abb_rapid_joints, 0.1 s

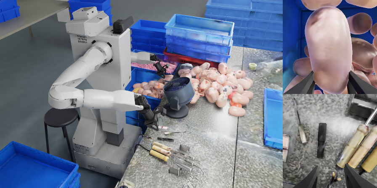R joints -54 -91 69 122 -104 -44 -25, 496 -389 128, 48 13 -87, 25 -97 0, 38. L joints -42 24 38 -109 10 40 39, 287 581 -96, 59 -5 -81, -9 -100 -1, 44. Camera 805 -1510 1166, -28 78 -56, 94 34 0
T_ROB_R: MoveAbsJ [-54.0,-90.7,68.8,122.0,-104.3,-44.4,-24.9], vmax, fine, tool0;
T_ROB_R: g_MoveTo 38.2;
T_ROB_L: MoveAbsJ [-42.4,24.1,38.3,-109.1,10.0,39.9,38.9], vmax, fine, tool0;
T_ROB_L: g_MoveTo 43.7;

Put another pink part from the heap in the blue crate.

T_ROB_R: MoveAbsJ [-54.0,-90.7,68.8,122.3,-104.8,-44.5,-25.4], vmax, fine, tool0;
T_ROB_R: g_MoveTo 39.3;
T_ROB_L: MoveAbsJ [-41.5,23.9,37.4,-108.2,9.9,39.7,38.6], vmax, fine, tool0;
T_ROB_L: g_MoveTo 25.2;
